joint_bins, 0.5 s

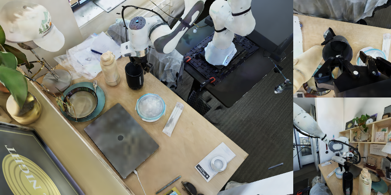R joints 2 3 -19 -128 1 131 -28, 504 -151 195, -1 0 -100, -18 98 0, 51. Camera 930 389 1219, -29 -34 -89, -75 67 -1

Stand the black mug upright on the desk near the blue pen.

128 133 128 123 131 138 126 156
